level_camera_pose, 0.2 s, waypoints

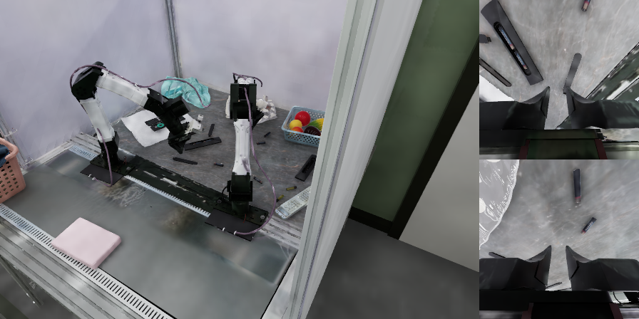R 33 851 1249, 21 97 12, 59 -3 -81, 30. L -254 846 1111, 43 90 6, -4 9 -100, 38. Camera 902, 0 64 77, 100 0 0
R508713562521597512559497419030 L436711528543590506496509400038

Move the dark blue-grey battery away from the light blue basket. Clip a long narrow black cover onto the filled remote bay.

R518708568523594524568502427031 L440710525530595504485508401038
